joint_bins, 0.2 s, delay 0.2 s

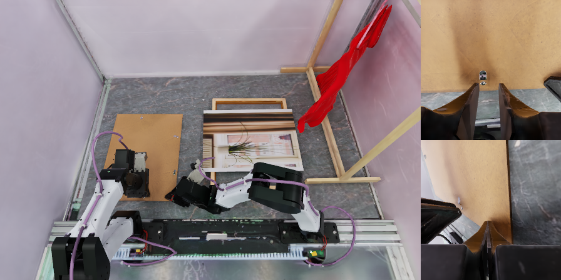R joints 76 119 59 24 17 88, 135 197 15, 45 68 -58, -13 -59 -80, 0. L joints 0 52 26 -47 5 -2, 139 287 27, 28 -10 -96, 0 -99 11, 25. Camera -163 10 952, 50 3 -87, 0 -100 -3

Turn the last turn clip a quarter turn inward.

128 128 128 128 128 128 0 104 153 142 134 124 111 76
